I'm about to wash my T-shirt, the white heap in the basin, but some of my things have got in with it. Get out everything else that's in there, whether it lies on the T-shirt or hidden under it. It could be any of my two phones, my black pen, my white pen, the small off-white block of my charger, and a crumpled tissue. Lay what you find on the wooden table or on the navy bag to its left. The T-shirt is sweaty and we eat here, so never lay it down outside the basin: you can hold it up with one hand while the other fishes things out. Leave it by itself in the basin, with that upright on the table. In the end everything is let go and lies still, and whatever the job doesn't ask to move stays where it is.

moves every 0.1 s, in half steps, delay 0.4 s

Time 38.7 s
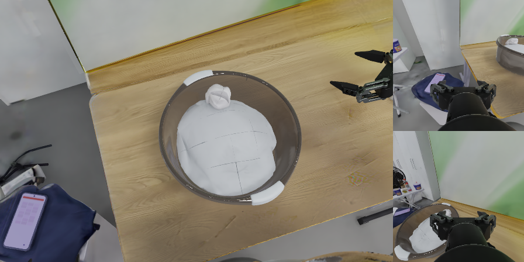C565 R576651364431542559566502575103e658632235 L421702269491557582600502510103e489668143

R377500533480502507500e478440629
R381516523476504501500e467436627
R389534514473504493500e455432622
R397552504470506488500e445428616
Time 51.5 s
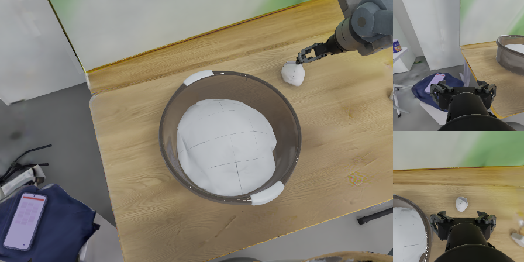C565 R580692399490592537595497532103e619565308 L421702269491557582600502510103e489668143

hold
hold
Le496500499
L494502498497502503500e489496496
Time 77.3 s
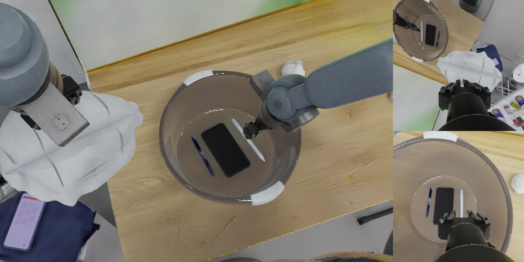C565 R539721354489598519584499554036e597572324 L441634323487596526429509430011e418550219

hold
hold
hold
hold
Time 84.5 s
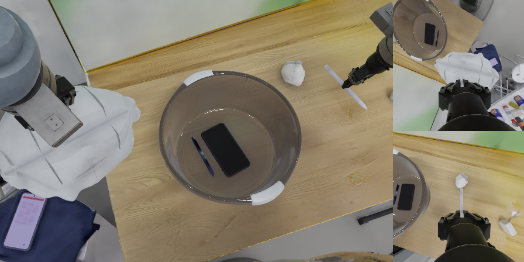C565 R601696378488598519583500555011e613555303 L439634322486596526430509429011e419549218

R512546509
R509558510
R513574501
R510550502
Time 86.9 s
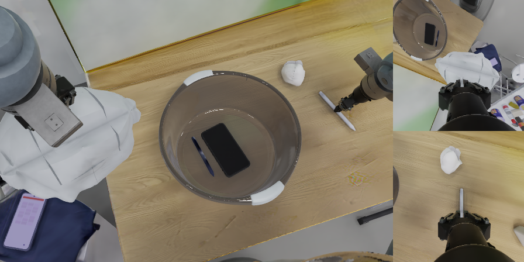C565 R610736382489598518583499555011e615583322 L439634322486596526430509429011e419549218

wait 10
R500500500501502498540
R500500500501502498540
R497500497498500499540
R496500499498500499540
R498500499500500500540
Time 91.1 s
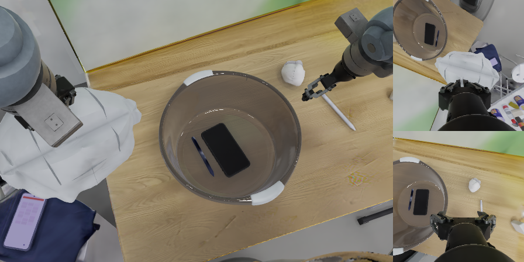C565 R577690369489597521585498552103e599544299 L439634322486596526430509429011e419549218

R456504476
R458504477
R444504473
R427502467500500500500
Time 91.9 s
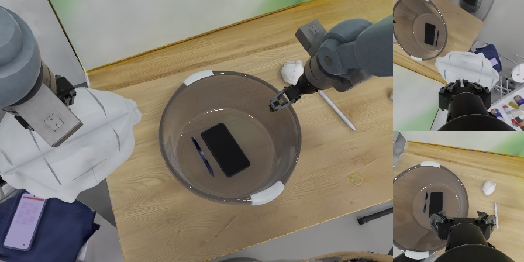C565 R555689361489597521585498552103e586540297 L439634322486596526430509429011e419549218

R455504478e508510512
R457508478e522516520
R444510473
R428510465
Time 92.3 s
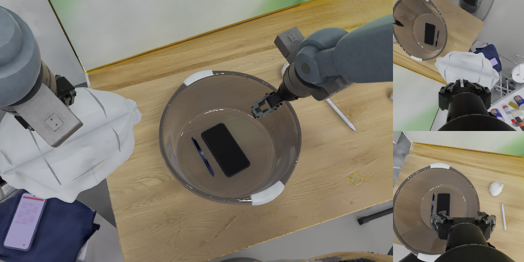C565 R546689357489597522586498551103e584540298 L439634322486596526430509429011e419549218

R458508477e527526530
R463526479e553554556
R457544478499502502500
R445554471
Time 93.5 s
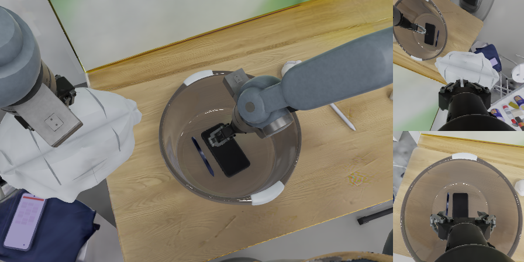C565 R522708346489597522586498551103e589565322 L439634322486596526430509429011e419549218

R498524499e513538516
R498520499e520542514
R500516496
R499514497
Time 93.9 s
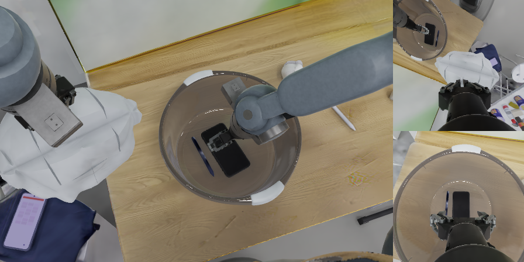C565 R522715346489597522586498551103e591573326 L439634322486596526430509429011e419549218

R500512500
R500512500e518532509
R499512497e522538509
R500512496
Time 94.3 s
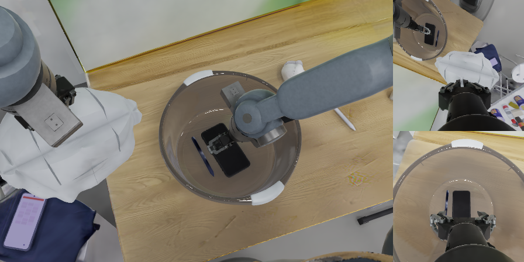C565 R522718346489597522586498551103e593579329 L439634322486596526430509429011e419549218

R499506497
hold
hold
hold
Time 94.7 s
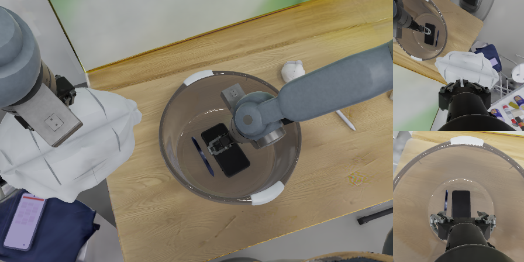C565 R522720346489597522586498551103e596584330 L439634322486596526430509429011e419549218

R498526506500502500500
R496546511
R499546508
R501536507e503540510
R500532506e508540507
R499528504497502501500
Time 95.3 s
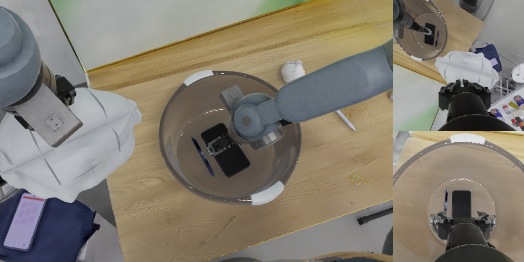C565 R521724347489597522586498551103e595586331 L439634322486596526430509429011e419549218

R499522504
R499512504
R498512499
R498512499e506520502
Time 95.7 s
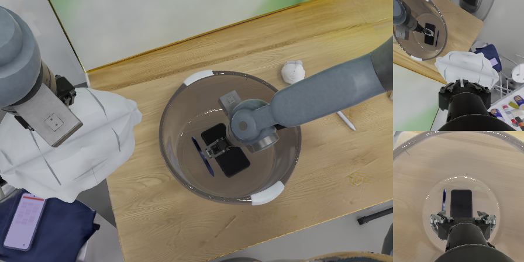C565 R521730348489597522586498550103e594593333 L439634322486596526430509429011e419549218

R501512498e507522503
R501512498
R500510500
R499510502
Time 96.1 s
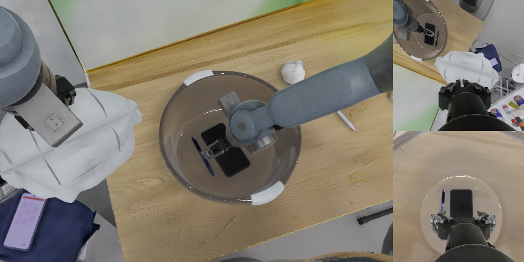C565 R521734349489597521587499550103e594595334 L439634322486596526430509429011e419549218

R497508501
R498506499
Re506510500
Re506508500
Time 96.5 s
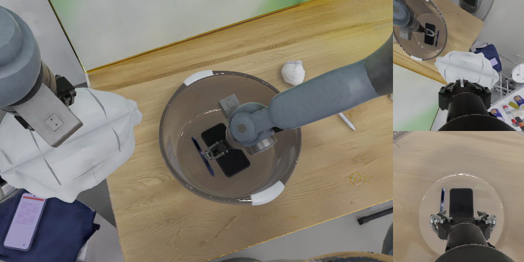C565 R521736348489597521587499550103e594598334 L439634322486596526430509429011e419549218

hold
hold
hold
hold
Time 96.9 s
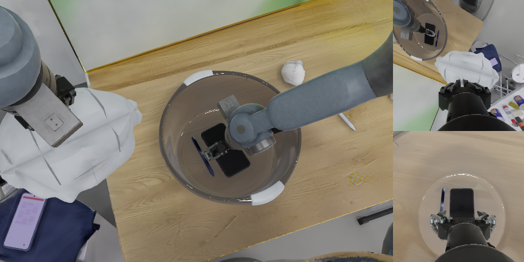C565 R521737348489597521587499550103e594599334 L439634322486596526430509429011e419549218

R500498500502502501460
R500498500502502501460
R499500497500500500460
R500500500500500500460
R500500500500500500460
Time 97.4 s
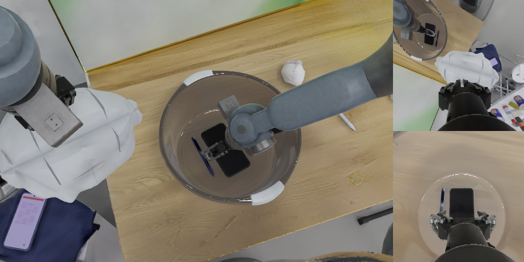C565 R521737349489597522587499550099e594600334 L439634322486596526430509429011e419549218

R500500500500500500460
hold
hold
hold
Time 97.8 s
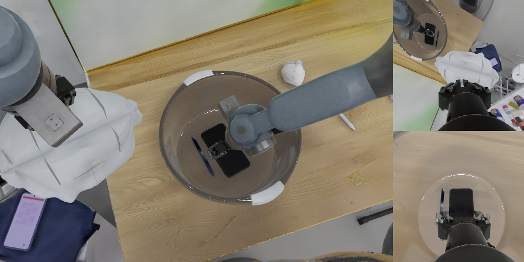C565 R521737349489597522587498550082e595599334 L439634322486596526430509429011e419549218

hold
R501452498
R501406498
R492376503
R493378501
R496380500e550454466
R496378500e550462466
R513384499
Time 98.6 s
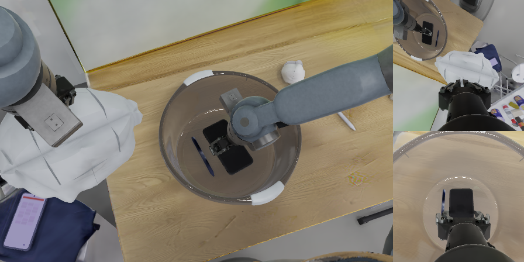C565 R522726348490597521587498549082e599594332 L439634322486596526430509429011e419549218

R532390500
R554432500
R563466499
R574488493
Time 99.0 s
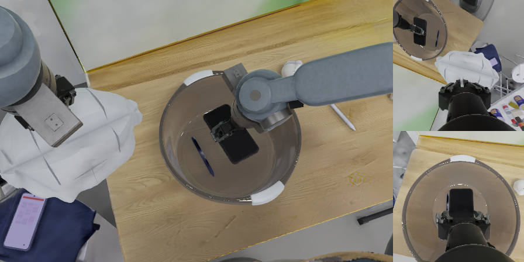C565 R522705348490597521587498549082e607585326 L439634322486596526430509429011e419549218

R545490496
R545494496
R560498496
R575500496e567522441
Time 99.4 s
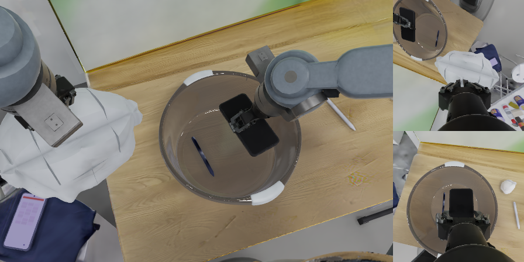C565 R533690347489597521587499549082e624582315 L439634322486596526430509429011e419549218

R545498494e538502459
R545496496
R559496498
R572500497
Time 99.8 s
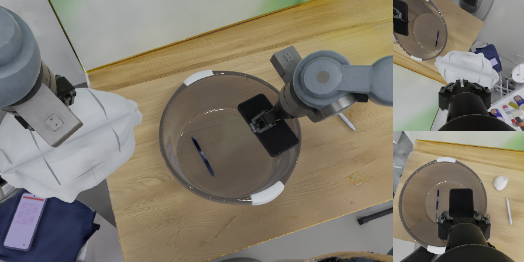C565 R545690346489597521587498549082e635587307 L439634322486596526430509429011e419549218

R544494498e495414453
R555492503e492416449
R566494501
R579498497
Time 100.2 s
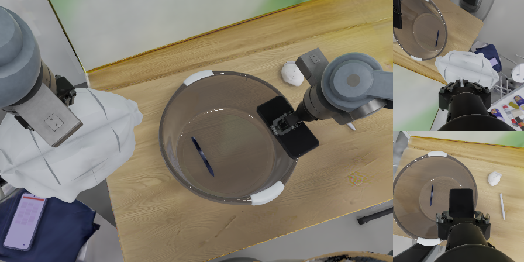C565 R555690345490597521587499549082e644590298 L439634322486596526430509429011e419549218

R548496498e482436458
R552498499e481442462
R565504500
R577508496
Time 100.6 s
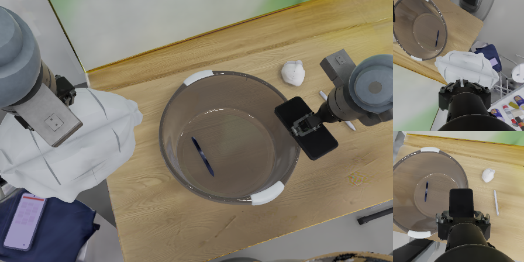C565 R568690345489597521587499550082e644575285 L439634322486596526430509429011e419549218

R549502500e476454473
R544516503e465450495
R556534499
R567546494
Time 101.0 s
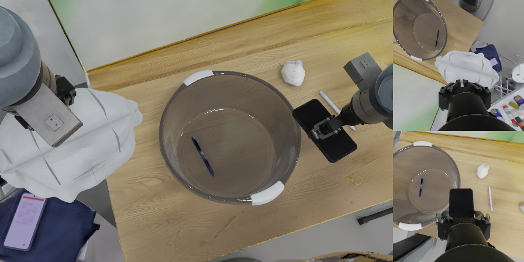C565 R578691343489597521586499550082e643567277 L439634322486596526430509429011e419549218

R541526499e471472514
R525536503e464474535
R526556500
R528572494
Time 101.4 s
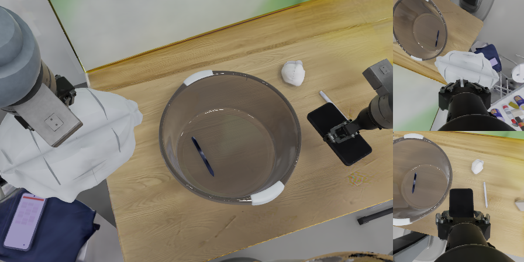C565 R590696343489597521586499550082e640560274 L439634322486596526430509429011e419549218

R520546499e496514533
R514546501e494518536
R512558503
R512576498
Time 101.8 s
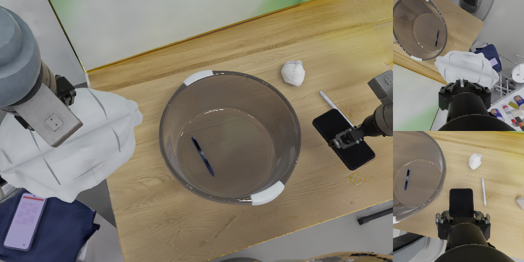C565 R595705343489597522587499550082e637560280 L439634322486596526430509429011e419549218

R506548500
R507544503
R508546507
R508552501e513546520
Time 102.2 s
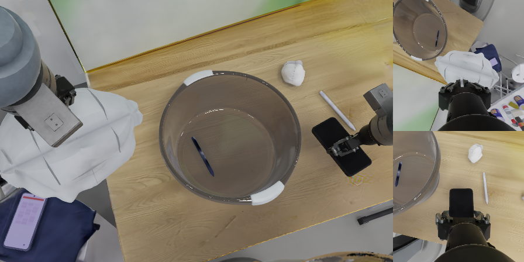C565 R597716342489597522587499550082e639566286 L439634322486596526430509429011e419549218

R507540505e509536516
R507528505
R506524502
R503520503
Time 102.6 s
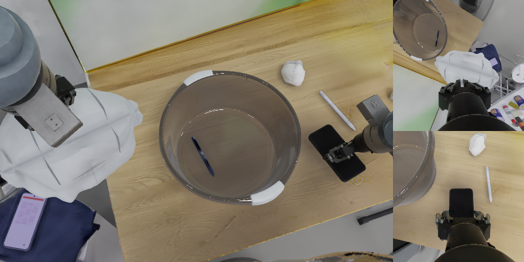C565 R598725342489597521587499550082e642575290 L439634322486596526430509429011e419549218

R503516503
R502512505
R503512503
R501510503
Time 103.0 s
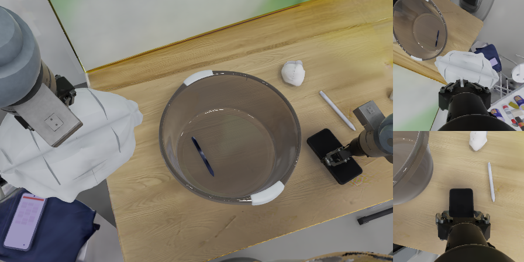C565 R599732342489597521587499550082e644582292 L439634322486596526430509429011e419549218

R502510501
R503510503
R503508503
R503504503
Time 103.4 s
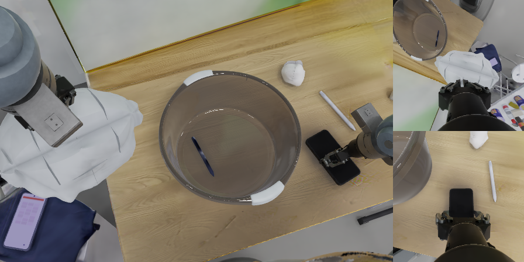C565 R599735343489597522587499550082e646585292 L439634322486596526430509429011e419549218

R503500503
hold
hold
R502500501500498500518
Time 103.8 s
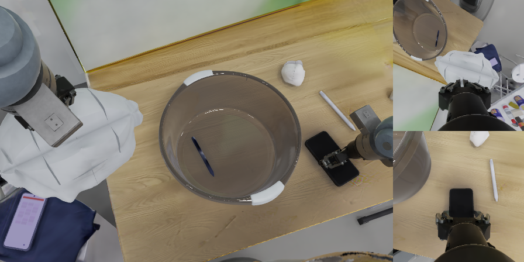C565 R599737342489597522587499549082e647588292 L439634322486596526430509429010e419549218

R502500501500498500518
R502500501500500500516
R502500501500500500506
hold
hold
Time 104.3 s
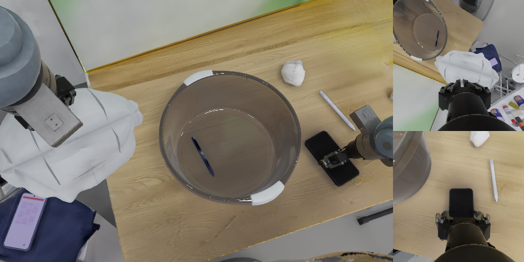C565 R599737343489597522587499550088e647588292 L439634322486596526430509429010e419549218

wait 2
R500452500
R500406500
R496380505
R495384496
R490384498500502500500
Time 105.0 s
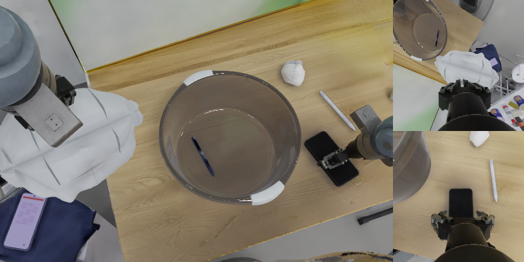C565 R599737343489597522587499550099e647588292 L439634322486596526430509429010e419549218

R484384498
R458396498e442416451
R436406498e438428462
R424440496
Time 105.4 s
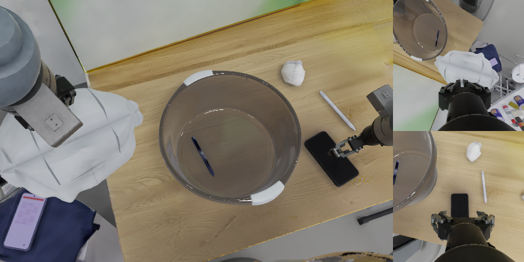C565 R600713343489597522587499549099e635562287 L439634322486596526430509429010e419549218

R424468496503500499500
R426484492e458478520
R452490491e457478517
R454498497
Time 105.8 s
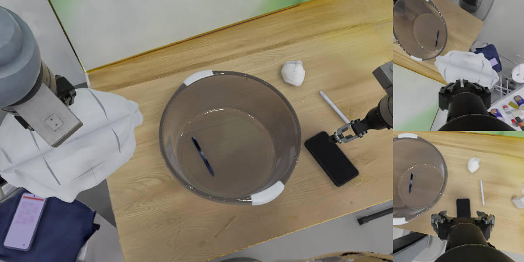C565 R593695343490597522588499548099e625547278 L439634322486596526430509429010e419549218

R438502494
R422502495
R448502494
R448502494e462492526
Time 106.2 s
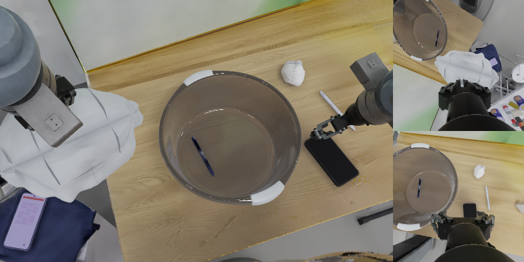C565 R579689344490597523588497548099e617543280 L439634322486596526430509429010e419549218

R437502496e453494531
R426502496
R452502496
R451502500
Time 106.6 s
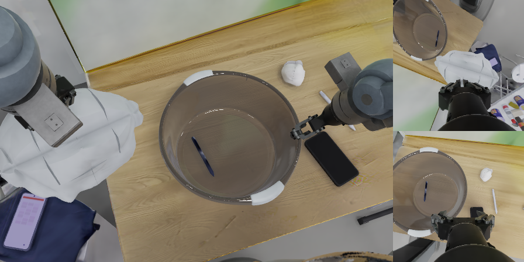C565 R567689343490597523588498548099e611542286 L439634322486596526430509429010e419549218

R438502499
R425500500e472512538
R451500500e497516529
R449502499
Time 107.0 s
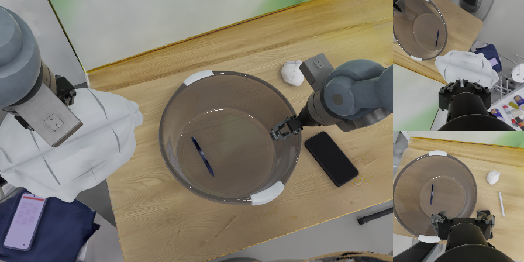C565 R556689343490597523588498548099e604541290 L439634322486596526430509429010e419549218

R437502496
R425500500
R450500501e588596572
R444506495496502505500e593634585
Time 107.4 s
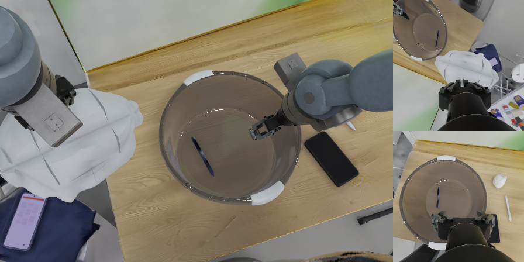C565 R544689343490597523588497548099e599543296 L439634322486596526430509429010e419549218

R431508496
R421512494
R447508494
R455524493
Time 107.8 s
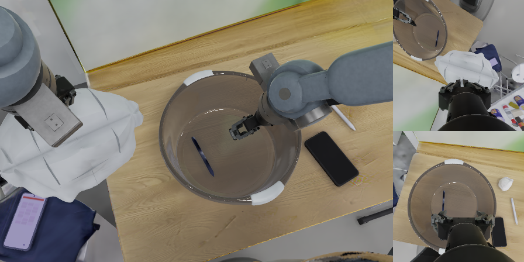C565 R532689343491597524588496548099e605556309 L439634322486596526430509429010e419549218

R450540495
R443550492500500500500
R467530497e471546529
R480540496e490560526
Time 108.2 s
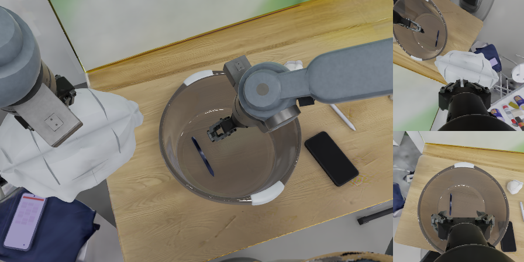C565 R520691343490597523588498548099e609578323 L439634322486596526430509429010e419549218

R481560494
R481570488
R488548493e484550517
R493540495e497554514
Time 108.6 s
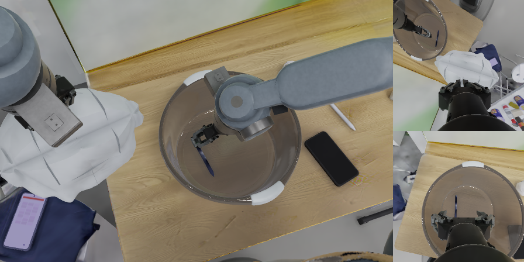C565 R511699342490597524588498547099e599584329 L439634322486596526430509429010e419549218

R493538495
R495536496
R495528496500502500500
R497524497e500540506
